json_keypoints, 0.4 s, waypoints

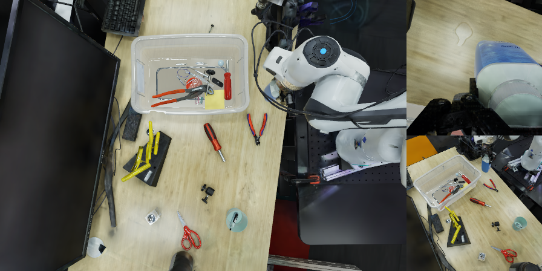R 296 -193 151, 0 -1 -100, -17 98 -1, 59. Camera 544 3 1029, 0 -5 -100, -100 2 -1
{"arm": {"points": [296.9, -191.0, 270.7, 303.3, -231.4, 151.2, 289.6, -153.9, 150.2]}}

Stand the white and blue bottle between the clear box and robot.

{"arm": {"points": [297.8, -194.5, 226.7, 302.1, -214.0, 106.7, 294.7, -175.4, 106.7]}}
